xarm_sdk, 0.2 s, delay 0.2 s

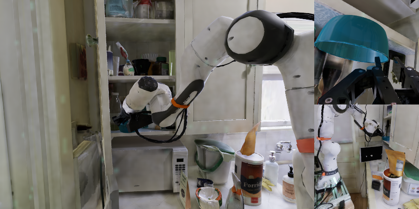R 728 177 414, 84 1 -55, -13 97 -18, 25. Camera -64 460 576, 84 -54 -8, -54 -84 -1
arm.set_servo_cartesian([728.1, 177.3, 414.1, -161.8, 54.6, -157.3])
arm.set_gripper_position(245)

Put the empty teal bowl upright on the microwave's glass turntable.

arm.set_servo_cartesian([745.4, 181.9, 404.0, -162.2, 55.9, -157.3])
arm.set_gripper_position(243)
